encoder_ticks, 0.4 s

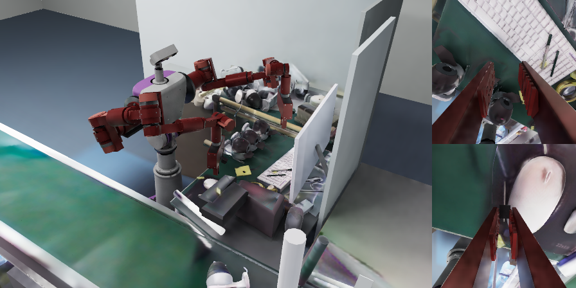R joints 24 86 -20 -87 115 76 55, 391 -87 66, 0 -2 -100, 34 -94 2, 9. L joints -18 69 -6 -74 -100 107 -92, 562 260 213, 4 3 -100, 59 -81 0, 24. Camera 1208 -1304 1229, -46 69 -56, 83 56 0
2323,3023,1823,1053,3361,2907,2679,9,1841,2829,1974,1203,907,3268,1005,24

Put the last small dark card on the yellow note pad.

2293,3207,1819,1289,3406,2932,2974,0,1843,2830,1974,1204,906,3266,1006,25
